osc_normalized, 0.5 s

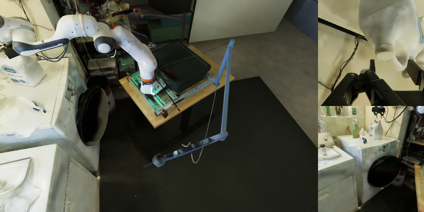R 713 -372 295, 11 -63 -77, 99 16 1, 54. Camera 497 911 965, -33 -50 -80, -83 56 0

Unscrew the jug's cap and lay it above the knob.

[0.000, -0.101, -0.142, 0.000, 0.000, 0.000, -0.23]
